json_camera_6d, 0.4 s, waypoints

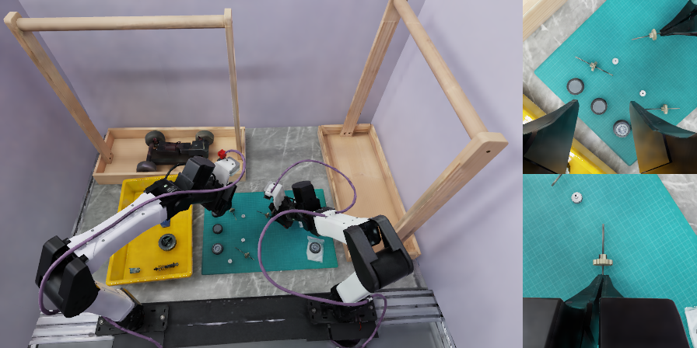R 40 148 1029, -71 3 71, 47 -73 50, 1. L -119 79 909, 46 -1 89, 77 50 -39, 55. Camera 972, 1 -57 -82
{"right": {"position": [0.040, 0.148, 1.029], "rotation": [-0.532, -0.686, -0.496, 0.469, -0.726, 0.502], "gripper": 0.001}, "left": {"position": [-0.119, 0.079, 0.909], "rotation": [0.445, -0.864, -0.235, 0.769, 0.503, -0.394], "gripper": 0.055}}

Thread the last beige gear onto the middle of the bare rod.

{"right": {"position": [0.044, 0.165, 1.036], "rotation": [-0.558, -0.685, -0.468, 0.452, -0.724, 0.521], "gripper": 0.000}, "left": {"position": [-0.126, 0.076, 0.912], "rotation": [0.431, -0.868, -0.245, 0.798, 0.494, -0.347], "gripper": 0.056}}
